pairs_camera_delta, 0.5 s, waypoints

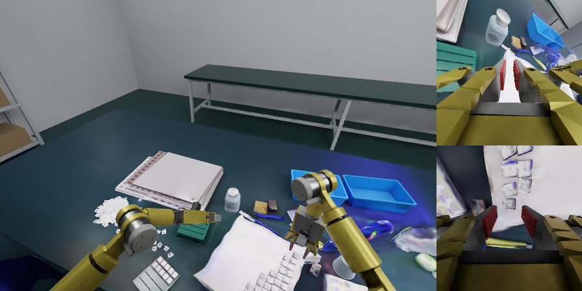R 297 389 770, -1 84 55, -79 -34 51, 43. L -10 274 782, 62 27 74, 78 -26 -56, 12. Base. Camera 809, 0 -83 -55

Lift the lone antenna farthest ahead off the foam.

R: position x=-2 y=+4 z=+2 rotation rx=-0.1 ry=+0.0 rz=+0.3 grip=+2 | L: grip=+2 | base forward=+0 left=+0 turn_left=+0.0
